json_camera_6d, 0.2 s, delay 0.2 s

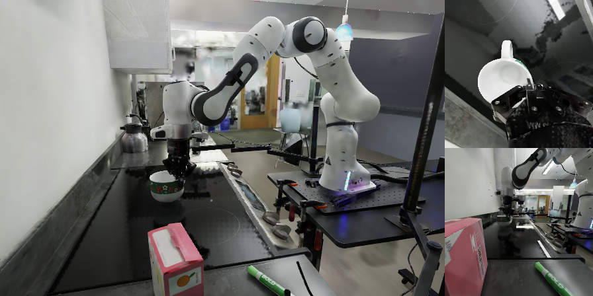R -150 125 837, -2 96 27, 88 14 -45, 6. Camera 418, 0 -97 -25
{"arm": {"position": [-0.150, 0.125, 0.837], "rotation": [0.469, -0.228, 0.853, 0.883, 0.140, -0.448], "gripper": 0.006}}

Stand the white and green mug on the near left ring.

{"arm": {"position": [-0.147, 0.100, 0.832], "rotation": [0.467, -0.231, 0.853, 0.884, 0.131, -0.449], "gripper": 0.000}}
